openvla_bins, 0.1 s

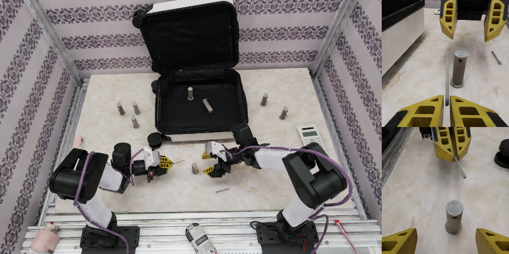R 53 138 973, -87 31 39, -4 -82 57, 50. L -80 141 989, 96 -7 28, 22 81 -54, 3. Camera 977, -4 -54 -84

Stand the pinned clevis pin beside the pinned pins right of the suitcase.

125 130 131 128 128 128 139 128 129 128 128 128 127 0
